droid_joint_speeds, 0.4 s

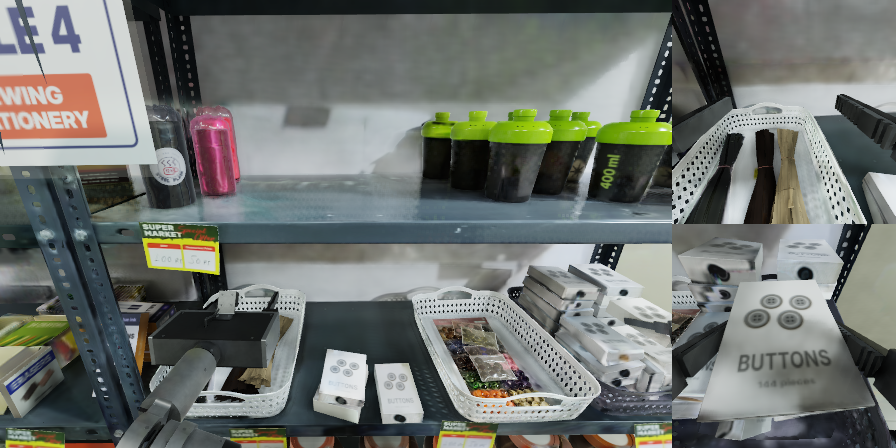R joints 144 -70 -35 -98 22 110 -49, 602 -616 145, 89 4 -46, 5 -100 0, 80. L joints -97 -117 148 -125 62 78 -21, 611 169 198, 99 -4 -14, -4 -100 0, 92. Torso joints 521. Base. Camera 129 0 516, 94 0 -33, 0 -100 -1

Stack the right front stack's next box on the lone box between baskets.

[0.08, -0.24, -0.06, -0.76, 0.13, 0.36, 0.33, 0.57, 0.00, 0.00, 0.00, 0.00, 0.00, 0.00, 0.00, 0.00, 0.000, 0.000, 0.000, 0.000]
